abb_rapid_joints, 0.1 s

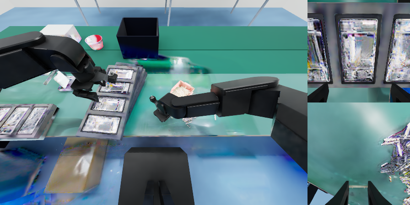R joints -55 20 102 -105 -67 -49 71, 414 -34 54, -2 0 -100, 67 -74 -1, 22. L joints 68 -58 -77 109 76 -45 -88, 454 249 244, 0 0 -100, -100 9 0, 76. Torso joints 60. Base. Camera 217 23 573, 49 0 -87, 0 -100 0
T_ROB_R: MoveAbsJ [-54.9,19.9,102.4,-104.6,-67.0,-49.1,70.5], vmax, fine, tool0;
T_ROB_R: g_MoveTo 22.5;
T_ROB_L: MoveAbsJ [68.2,-57.5,-77.1,108.7,75.9,-44.8,-87.6], vmax, fine, tool0;
T_ROB_L: g_MoveTo 76.4;
Set_torso [60.0];
Set_base [0.0,0.0,0.0];

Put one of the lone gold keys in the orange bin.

T_ROB_R: MoveAbsJ [-58.4,22.6,100.2,-105.6,-68.6,-47.3,72.2], vmax, fine, tool0;
T_ROB_R: g_MoveTo 18.3;
T_ROB_L: g_MoveTo 76.2;
